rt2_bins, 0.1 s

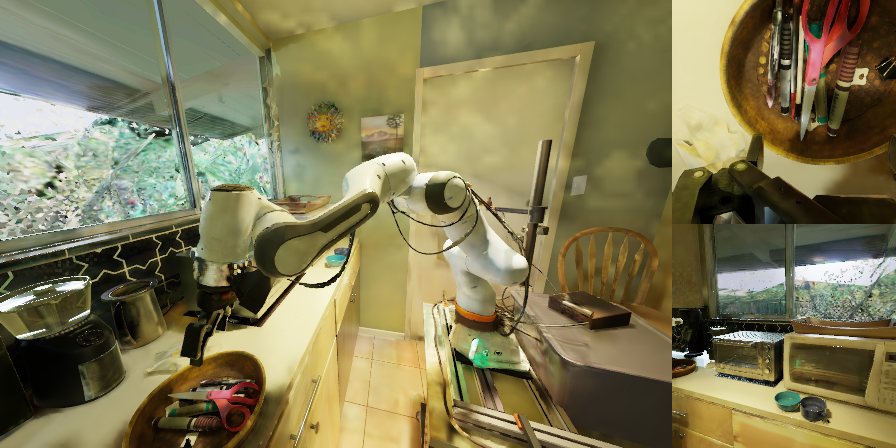R 594 513 393, 27 10 -96, -39 92 -1, 89. Camera 197 759 733, 36 -91 -22, -93 -36 -3

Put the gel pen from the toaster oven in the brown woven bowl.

0 129 128 128 128 128 128 0
